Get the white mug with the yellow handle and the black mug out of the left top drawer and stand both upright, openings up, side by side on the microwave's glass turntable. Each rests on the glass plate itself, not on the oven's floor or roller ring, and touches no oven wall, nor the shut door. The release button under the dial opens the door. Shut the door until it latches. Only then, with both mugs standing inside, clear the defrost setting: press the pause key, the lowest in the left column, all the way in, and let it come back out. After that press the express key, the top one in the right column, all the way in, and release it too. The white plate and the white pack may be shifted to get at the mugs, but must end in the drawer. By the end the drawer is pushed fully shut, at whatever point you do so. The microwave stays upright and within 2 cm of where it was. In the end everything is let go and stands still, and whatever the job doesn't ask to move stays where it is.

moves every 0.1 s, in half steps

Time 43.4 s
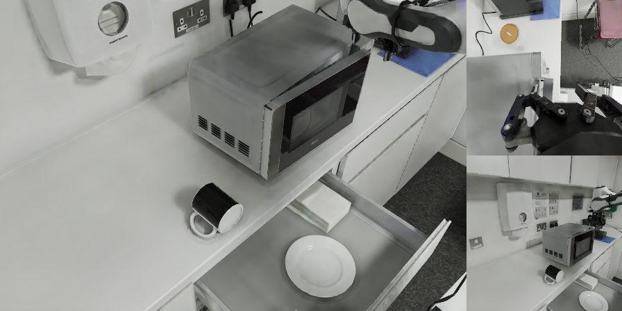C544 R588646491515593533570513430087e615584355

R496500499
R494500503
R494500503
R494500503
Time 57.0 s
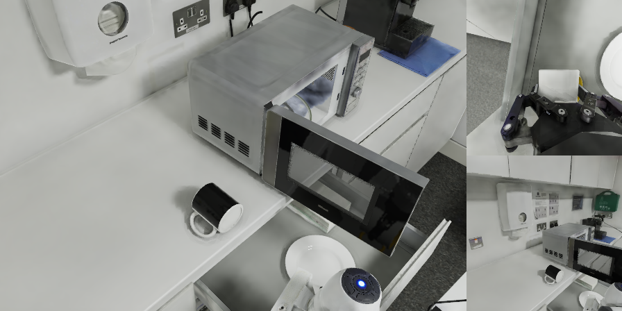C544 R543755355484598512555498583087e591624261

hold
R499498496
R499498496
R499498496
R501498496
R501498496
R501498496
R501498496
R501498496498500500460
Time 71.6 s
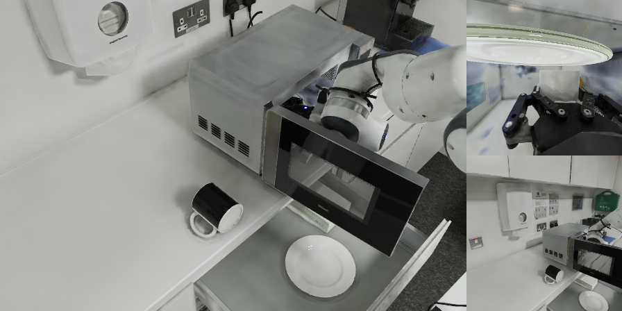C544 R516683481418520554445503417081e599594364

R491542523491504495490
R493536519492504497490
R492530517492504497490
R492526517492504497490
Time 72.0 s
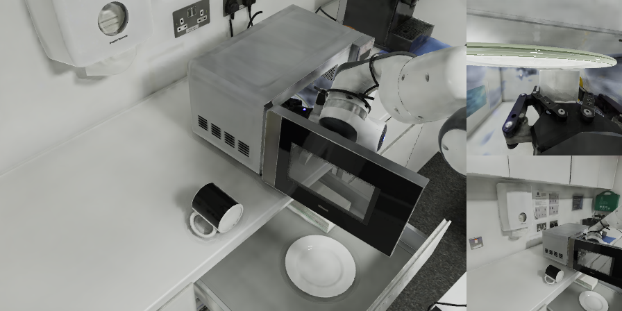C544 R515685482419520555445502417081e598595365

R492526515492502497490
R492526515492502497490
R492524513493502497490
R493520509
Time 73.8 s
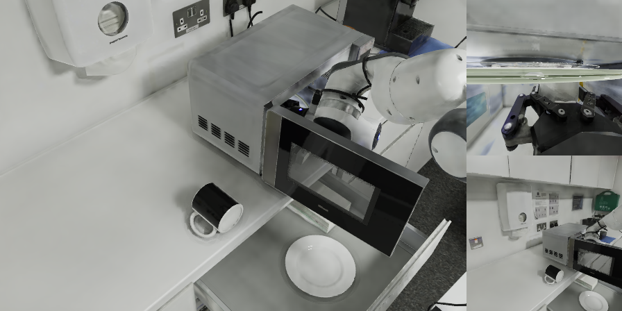C544 R514688485420523555443500417086e596597367

R514500488
R525500480
R534500473
R542500468
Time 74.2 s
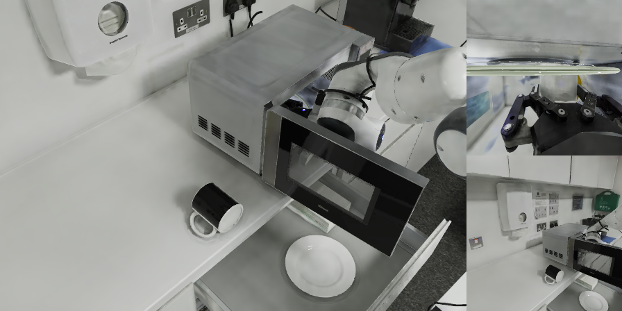C544 R516688484420523555443500418087e597596366

R546498465
R547496463
R547494461e520474469
R552490456504496501500e523470464
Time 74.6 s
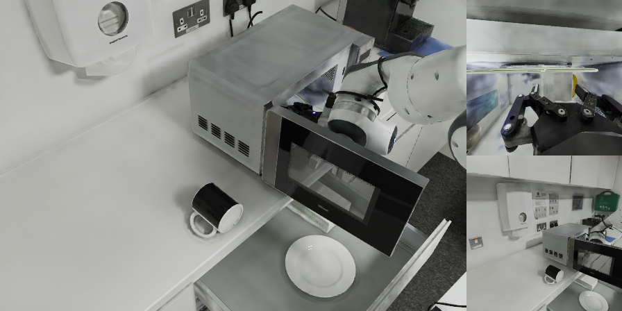C544 R523688480421525556442499418087e601593363

R557490449507496503500
R570486437505496503500
R583484428505496503500
R590480422507496503500
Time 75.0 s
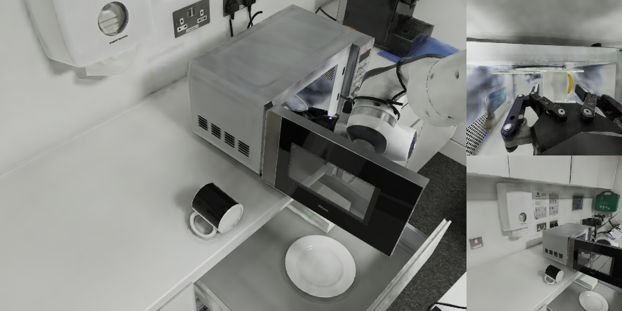C544 R533688473421526555443499418087e606588358

R594476420507496503500
R566476438507498505500
R540478458509498505500
R517482475509498505500
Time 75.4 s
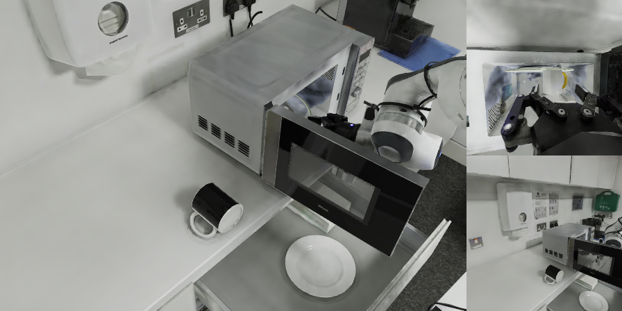C544 R543686465421526555442498418087e613584352

R504490487508496503500
R501494496507496503500
R500494498507496503500
R502496500507498503500
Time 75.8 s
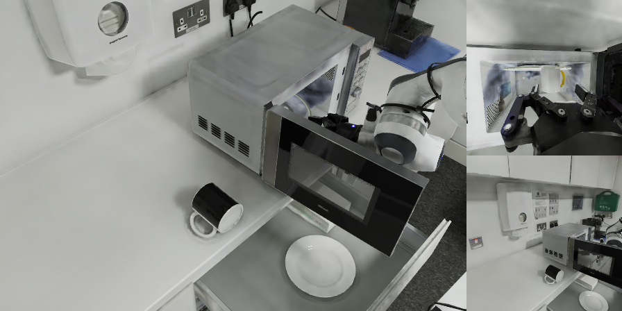C544 R543685464420524555444499417087e613583351

R504498501
R504500501
hold
hold
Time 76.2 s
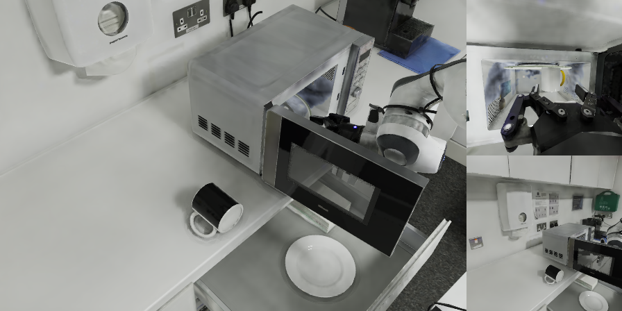C544 R544685464419523555444500417087e614583351

hold
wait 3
R509468493490496503500
R520436483483490507500
R528400472473482508500
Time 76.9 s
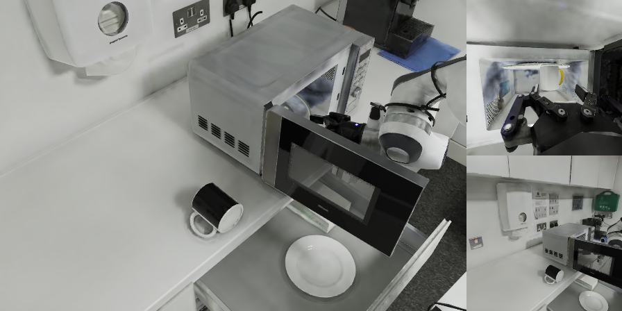C544 R544683463418523552446498416087e615583351

R537372464469478507500
R536362458466476503500
R530362455467476499500
R515368451469474492500
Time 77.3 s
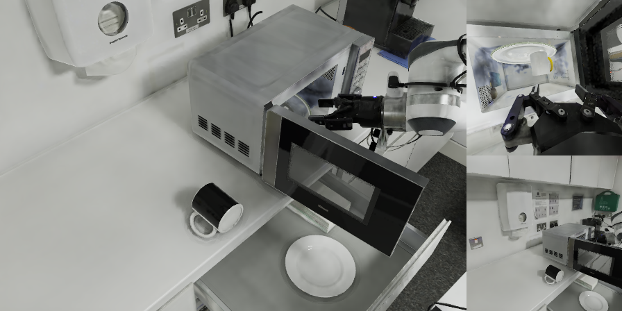C544 R547665458411527536459485410087e625579341

R499374450468472486500
R478380447469468478500
R464386447470466472500
R441396442470466462500
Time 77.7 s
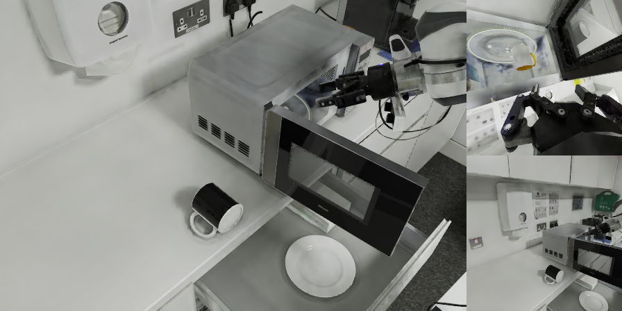C544 R546647448409538515474475407087e632578332

R421404441471468454500
R394422436472470445500
R375436435471474440500
R360466437470480434500
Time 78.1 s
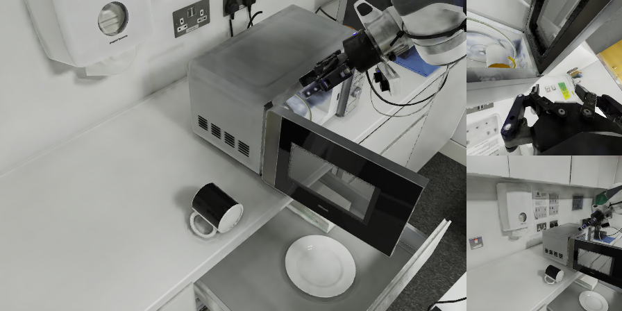C544 R534634434419559491487467407087e631577331

R348490443469486428500
R344528452469494424500
R343552460469502422500
R352588471470512417500
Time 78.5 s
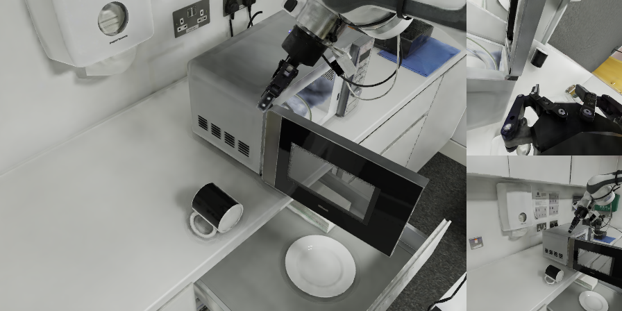C544 R511636418450582472480457412087e616580341

R362610479472518415500
R381636491476528415500
R395652499480534416500
R417658510485536423500
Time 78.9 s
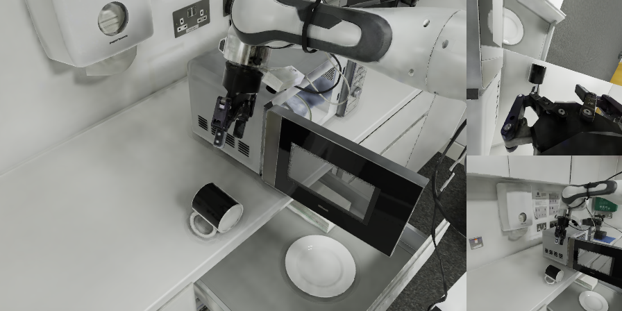C544 R497656411483591462454459422087e594591354

R434658516488536431500
R457644526495528452500
R477630534499520468500
R491612536503514481500
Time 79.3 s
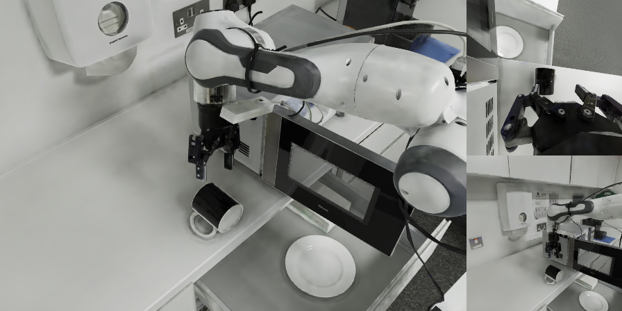C544 R492679411501590456437467430087e580605362

R499596533506510489500
R494562527509508495500e492518515
R500500500500500500500
R500500500
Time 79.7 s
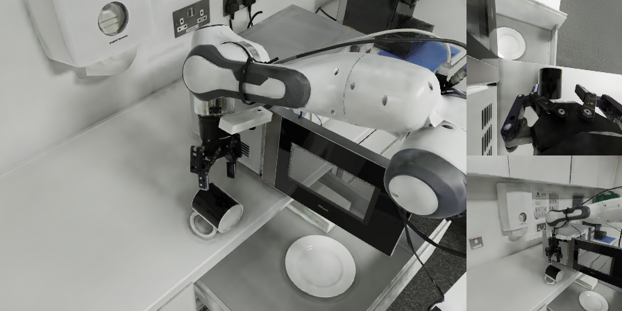C544 R493686412504590456436468430087e578608364

R500494500
R500496502
R500496502
R500496502e497500494
R492500499506502499500
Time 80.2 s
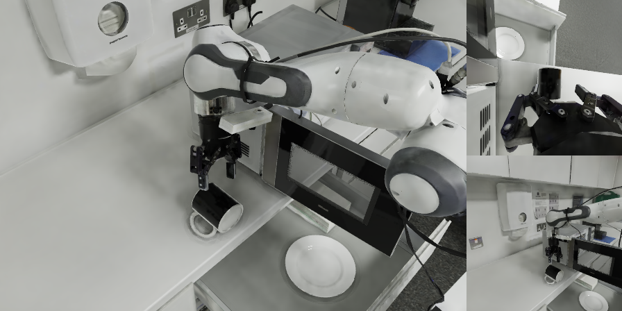C544 R493685411503589455436467430087e579608364

R483502494508504499500e501492492
R477512495514508498500e502486486
R474520500520512497500
R478518503520512497500
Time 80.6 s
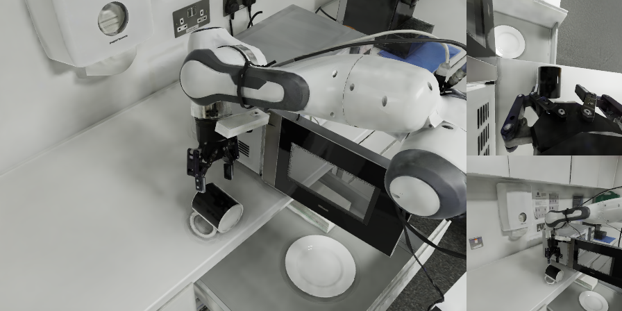C544 R491687411504591459435471430087e578608363

R486512500514510498500
R490506499510508501500
R492502501508508501500
R494502503508508501500
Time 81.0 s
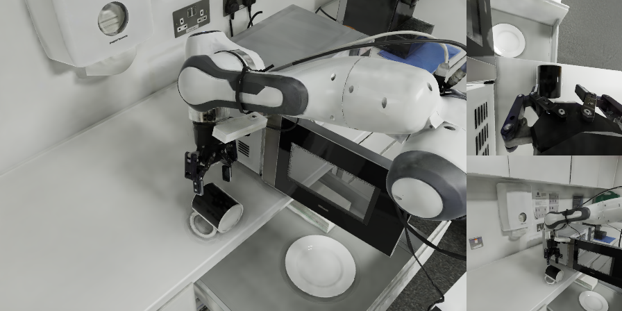C544 R490688411504592461435472429087e578607362

R494502503508508499500
R494500499506506499500
R495500497
R496500499
